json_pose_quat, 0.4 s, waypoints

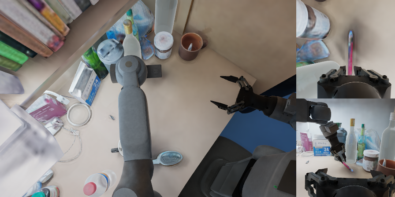R 306 -206 147, 96 16 -23, 16 -99 -1, 103. L 606 -141 24, 21 -36 -91, -57 71 -41, 21. Camera 367 127 800, 17 -24 -96, -82 -57 -1
{"right": {"position": [0.306, -0.206, 0.147], "rotation": [0.054, -0.783, -0.060, -0.617], "gripper": 0.103}, "left": {"position": [0.606, -0.141, 0.024], "rotation": [0.044, -0.316, 0.925, -0.207], "gripper": 0.021}}

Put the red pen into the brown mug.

{"left": {"position": [0.608, -0.143, 0.014], "rotation": [0.045, -0.316, 0.925, -0.205], "gripper": 0.000}}
